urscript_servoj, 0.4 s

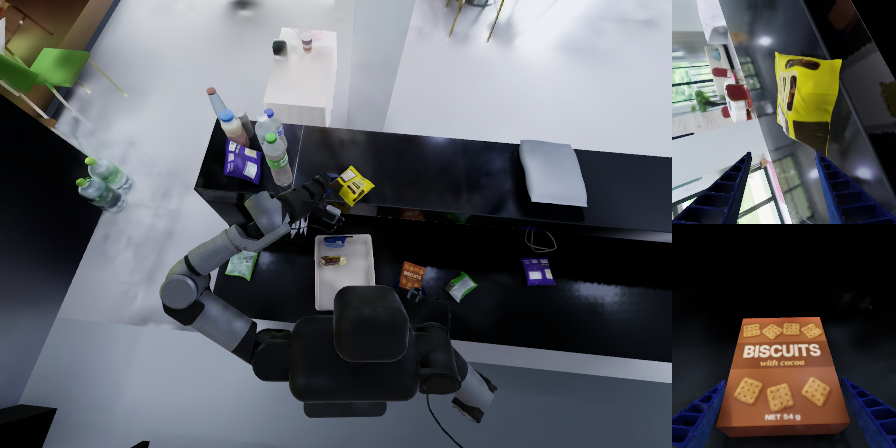R joints 26 -43 46 -124 69 63 12, 247 -298 37, 86 -31 -40, -34 -94 0, 102. L joints -112 82 -74 -109 -82 -39 -21, 500 46 488, 59 -63 -50, -35 36 -86, 61. Camera 54 54 1281, 36 -2 -93, -1 -100 1
servoj([0.4487, -0.7476, 0.7989, -2.1707, 1.2019, 1.1001, 0.2049]) # right
rq_move(3) # right
servoj([-1.9515, 1.4277, -1.2857, -1.8947, -1.4360, -0.6782, -0.3629]) # left
rq_move(105) # left

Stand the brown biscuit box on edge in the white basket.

servoj([0.4429, -0.7435, 0.8000, -2.1566, 1.2037, 1.0940, 0.2145]) # right
rq_move(0) # right
rq_move(104) # left
